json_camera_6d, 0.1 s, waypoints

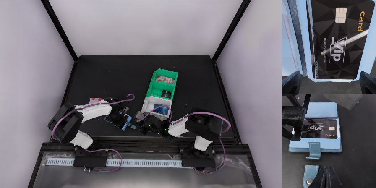R -26 175 960, -73 -8 68, 50 -75 44, 0. L -148 184 983, 1 52 85, 87 42 -27, 70. Camera 965, -2 -51 -86
{"right": {"position": [-0.026, 0.175, 0.960], "rotation": [-0.477, -0.658, -0.583, 0.496, -0.749, 0.440], "gripper": 0.000}, "left": {"position": [-0.148, 0.184, 0.983], "rotation": [0.498, -0.741, 0.450, 0.867, 0.420, -0.268], "gripper": 0.070}}

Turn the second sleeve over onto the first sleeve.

{"right": {"position": [-0.026, 0.175, 0.960], "rotation": [-0.484, -0.660, -0.574, 0.500, -0.747, 0.438], "gripper": 0.000}, "left": {"position": [-0.145, 0.182, 0.989], "rotation": [0.508, -0.741, 0.440, 0.861, 0.430, -0.271], "gripper": 0.070}}
